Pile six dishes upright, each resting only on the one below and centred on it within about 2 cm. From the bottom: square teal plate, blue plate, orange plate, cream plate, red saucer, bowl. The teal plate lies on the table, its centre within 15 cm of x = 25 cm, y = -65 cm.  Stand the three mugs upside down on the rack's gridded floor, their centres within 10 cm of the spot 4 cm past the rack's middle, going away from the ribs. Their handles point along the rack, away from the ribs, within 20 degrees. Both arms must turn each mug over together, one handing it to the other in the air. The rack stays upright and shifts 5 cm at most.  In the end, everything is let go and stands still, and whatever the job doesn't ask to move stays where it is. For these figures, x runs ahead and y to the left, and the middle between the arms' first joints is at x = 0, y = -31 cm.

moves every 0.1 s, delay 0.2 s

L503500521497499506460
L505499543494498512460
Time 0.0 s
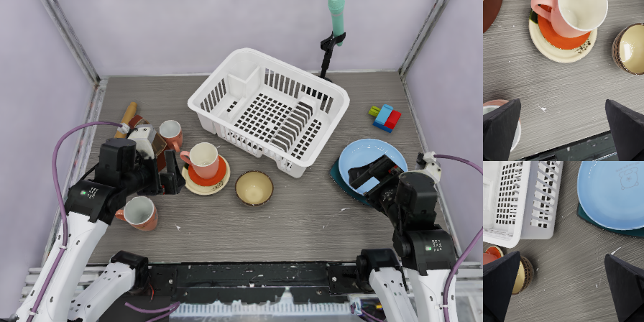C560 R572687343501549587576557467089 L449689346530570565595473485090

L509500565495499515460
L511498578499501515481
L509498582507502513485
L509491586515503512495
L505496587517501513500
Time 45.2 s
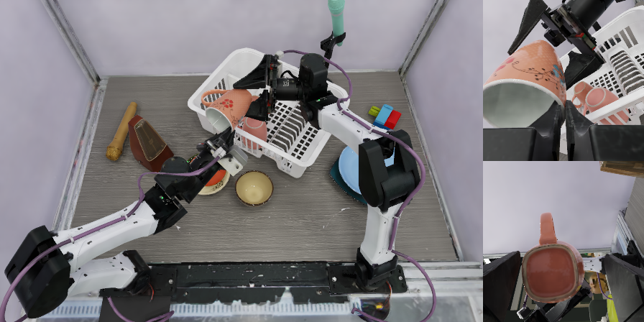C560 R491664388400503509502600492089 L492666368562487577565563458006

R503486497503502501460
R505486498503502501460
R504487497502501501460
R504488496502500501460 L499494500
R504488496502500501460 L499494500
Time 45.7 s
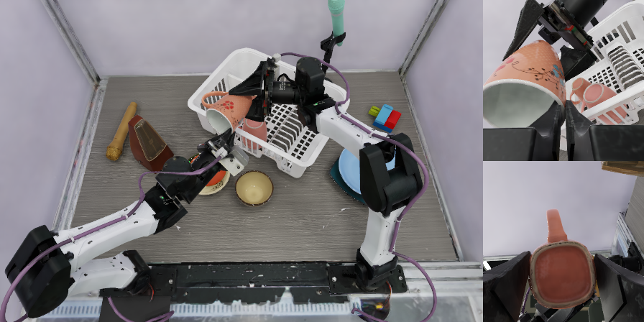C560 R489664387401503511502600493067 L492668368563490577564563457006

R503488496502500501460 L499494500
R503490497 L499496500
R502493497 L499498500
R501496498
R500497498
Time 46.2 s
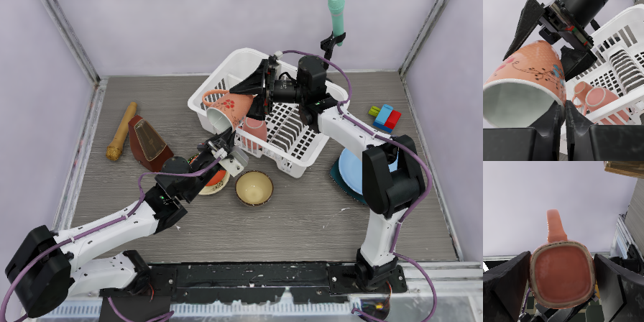C560 R490662386401503512502600495067 L492666368563487576564564458006

R500497498
R500497498
R501497498
R500497498
R500497498
R500497497
R500497498
R500497498
R500498498
R500498498 L499501500499500499523
R500498498 L499501500499500499523
R500498498 L499503500499500501520
R500499503503502500490 L502511500497501505500
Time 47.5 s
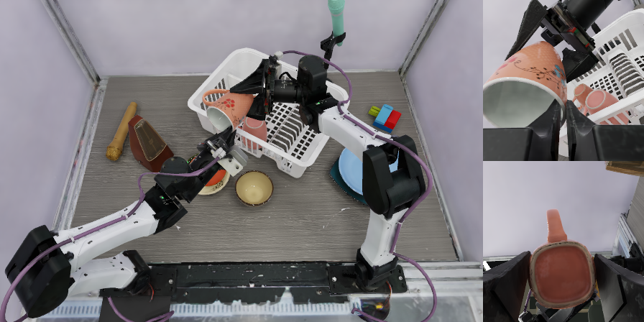C560 R490661386401503510502600493067 L492664368563484576566562458017

R500499504503503500490 L494513488497501506500
R500499504503503500490 L487512476498501506500
R500499504503503500490 L482516466496498509500
R500501505503503500490 L480521462494495512500
R508507524513509493490 L498536468488494520500
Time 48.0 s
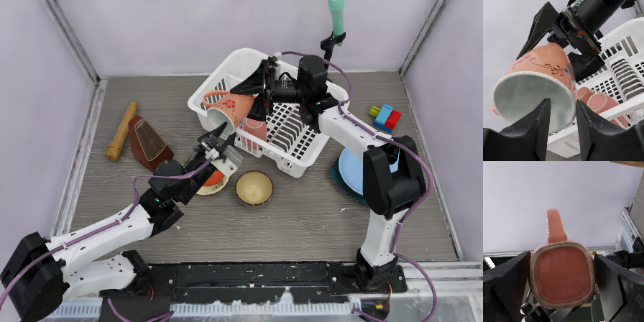C560 R490660385400502509502600492067 L489661364562482576568560458028

R516512543523515487490 L516559475482495530500
R524517557530519478490 L539577484477501536500
R530522567532522472490 L550580489476505536500
R531536567531522466490 L554576493477509533500
R529551564528520461490 L557570492477513530500
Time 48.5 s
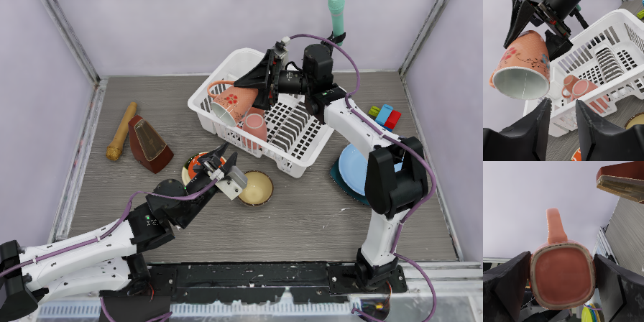C560 R496656396403508525514597522067 L496667352563501577559564450028

R529562562526517458490 L558558491478515526500
R530562561527515456490 L560553489477516524500
R532559559529509455490 L555553485478516523500
R534553558530505454490 L548554482479515523500
R534552556530497456490 L528547481483512519500
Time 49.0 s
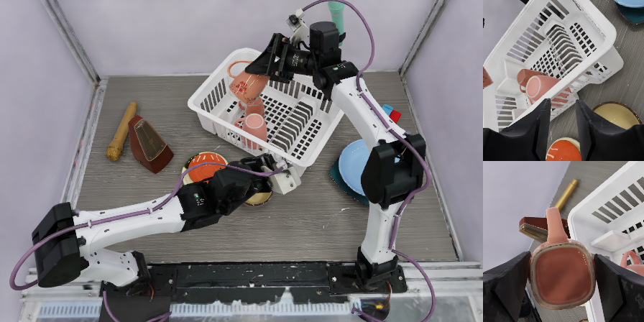C560 R505666416420531552558565549067 L519681354567534566537562431028

R534553555528492457490 L512538482488509515500
R531555549524488460490 L499530483491507511500
R528555543520485464490 L498523485494505509500
R518543527512488474490 L499520487495505508500
R510530514506491484490 L498519488495505508500
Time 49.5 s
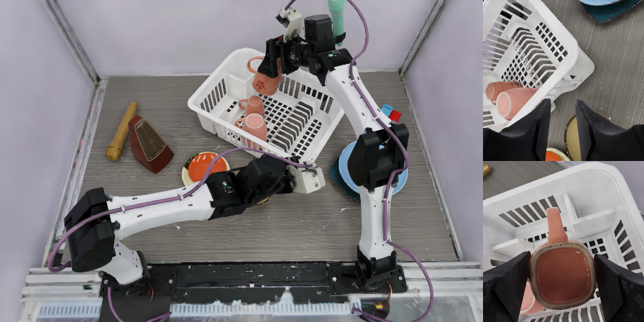C560 R516680435434545560571512569067 L526688352567546558527558423028

R505518505503495491490 L499518489496504507500
R502510504502497496490 L499514492497503506500
R500508505 L500510496498502504500
R499508504 L500506499
R499508504
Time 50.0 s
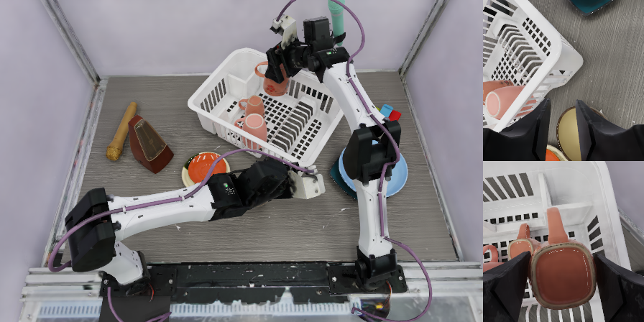C560 R519685438436550558567499574067 L526692349566552553521556420028

R499508504 L500497502
R499507503 L500496503
R499504502 L500497502
L500497502
R499496501 L500497502
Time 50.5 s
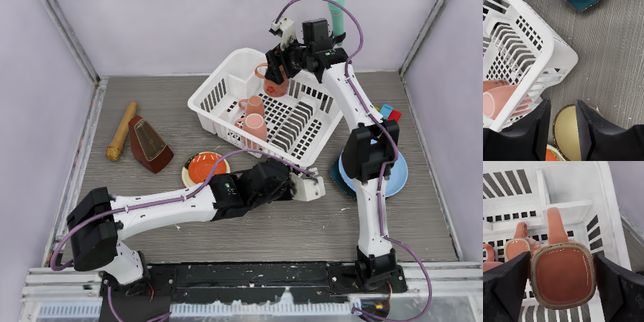C560 R519688438436551558566498575067 L526694349566554552519555419028

R499496500 L500498502
R499497500 L500498502
L499499502
L500498502
R502512501498501498490 L500498501
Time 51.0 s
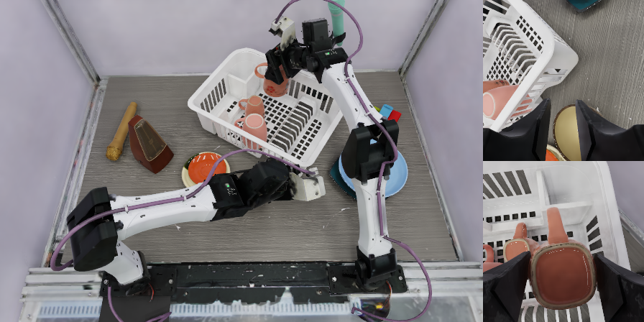C560 R519688439436551558566498575067 L526693349566554552519555419028

R504524502497501496490
R506536503495502494490
R508547504494503492490
R508557503494503492490
R507561501495502493490
R506557500497501495490
R504548502499501497490
R503537504
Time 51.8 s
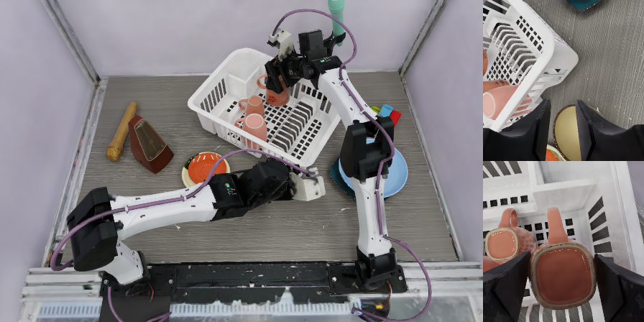C560 R520702439440558555567499574067 L526693349566554552519555419028

R502529505502501498490
R502521504
R502516502
R503513500500501498514
R503513499499501498512
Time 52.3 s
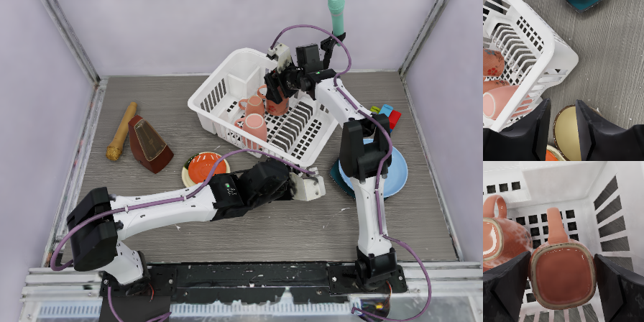C560 R520712439440558556567498574067 L526693349566554552519555419028

R504514498499501498512
R504517494496501497500
R507505489495501497500
R510487488495501497500
R514468482495503497500
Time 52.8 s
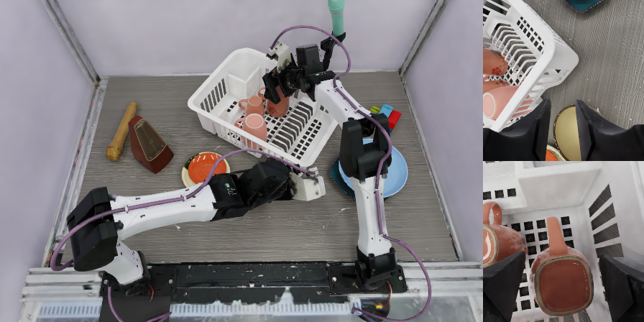C560 R520712441440555558567496574079 L526693349566554552519555419028

R517449476495504497500
R522432463494513496500
R526422452492522496500
R534429440488532498500
R542448431482540500500
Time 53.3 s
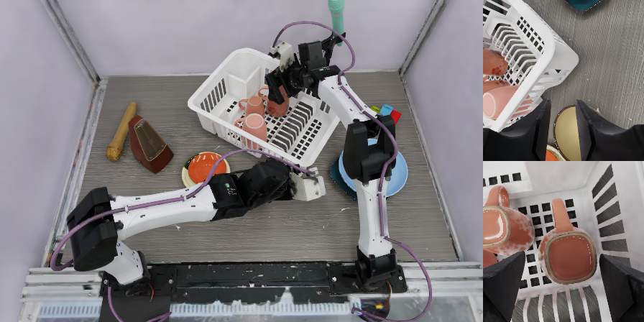C560 R524704435446562557571497570079 L526693349566554552519555419028

R549474429477544506500 L519508496499505502500
R556490432474547510500 L539515491498511505500
R563499436474549516500 L556526489497514505500
R567498440476551520500 L563541484497517506500
R570495442479552522500 L561549481493519504500
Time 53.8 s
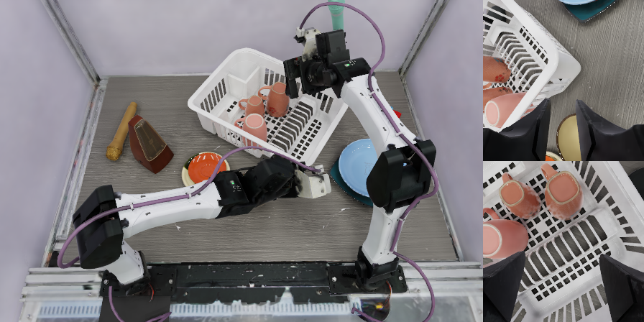C560 R540683412471570565595511530079 L535692350569553549516556418028

R566493442482552524500 L561546483491520501500
R562492441483550523500 L564538487492520497500
R560494440484549522500 L566533489493520496500
R561496441484549521500 L562533491498519497500
R561499440484549519500 L558534491502517498500
